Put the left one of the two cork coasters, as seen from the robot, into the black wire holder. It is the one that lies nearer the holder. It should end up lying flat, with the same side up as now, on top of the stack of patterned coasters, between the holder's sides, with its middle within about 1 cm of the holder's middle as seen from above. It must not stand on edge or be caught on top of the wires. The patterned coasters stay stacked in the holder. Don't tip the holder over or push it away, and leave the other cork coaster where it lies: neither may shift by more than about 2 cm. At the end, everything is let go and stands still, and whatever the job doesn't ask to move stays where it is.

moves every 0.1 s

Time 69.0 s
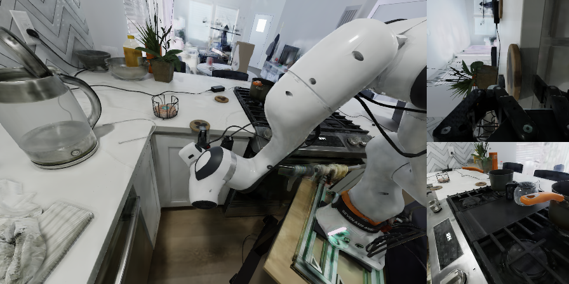C538 R499593387491501600501600499039e579498315

R500501511
R500502512
R500503511
R499503509
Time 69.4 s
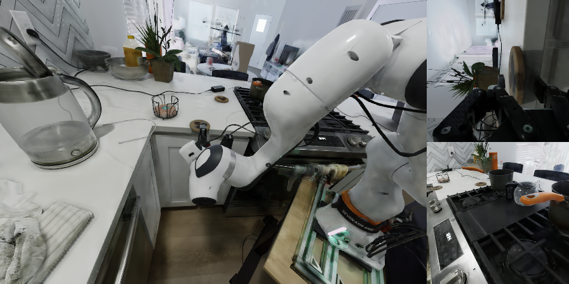C538 R499593390491500600501600500039e579498316

R499503506
R499503504
R499503503
R499503503
R499503503
R499503503
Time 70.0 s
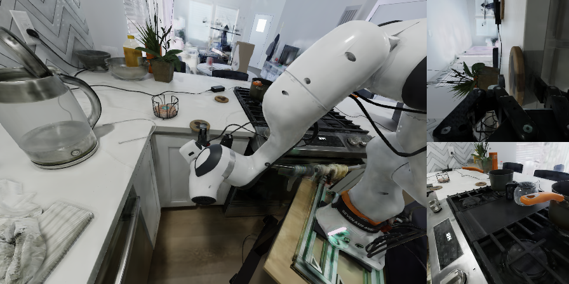C538 R499593391491500600500600500039e579498316

R500503502
hold
hold
hold
